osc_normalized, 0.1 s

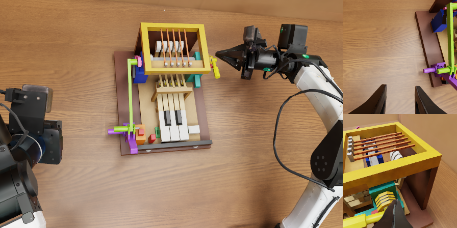R 510 -119 161, 25 91 -33, 96 -28 -7, 0. L 293 298 252, 59 -21 -78, -14 -98 16, 29. Camera 140 206 860, 27 -23 -93, -6 -97 23

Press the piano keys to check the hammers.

[0.000, 0.018, -0.001, 0.000, 0.000, 0.000, 1.00, 0.000, 0.000, 0.000, 0.000, 0.000, 0.000, 0.37]
